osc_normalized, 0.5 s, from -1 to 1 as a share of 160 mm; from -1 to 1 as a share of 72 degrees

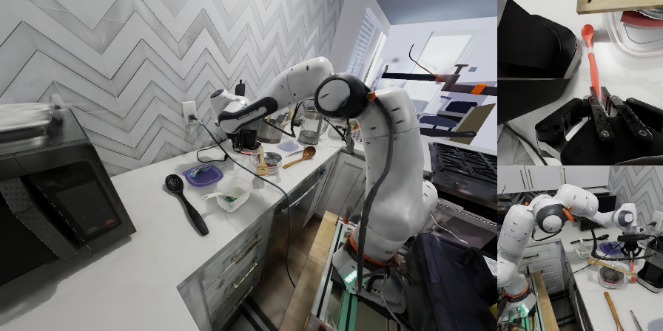R 682 -159 64, -5 -40 -91, -63 72 -28, 13. Camera 160 493 480, 48 -70 -53, -80 -59 6

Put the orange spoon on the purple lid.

[0.011, 0.054, 0.037, 0.027, 0.001, 0.044, 0.99]
